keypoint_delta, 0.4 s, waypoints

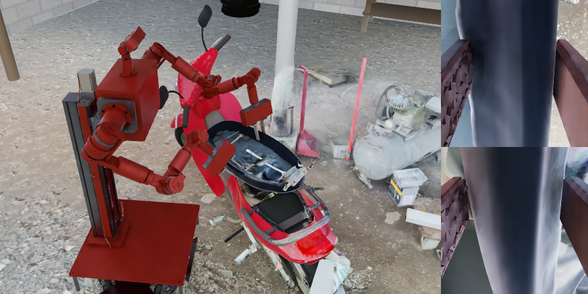R 87 1225 1584, 70 71 11, 58 -65 49, 41. L 202 1162 1797, 22 97 -8, 80 -13 59, 34. Camera 1937, 0 56 83, 100 0 0

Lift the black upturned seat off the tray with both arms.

R495501516523472525474526485 L489504521472505480526497518
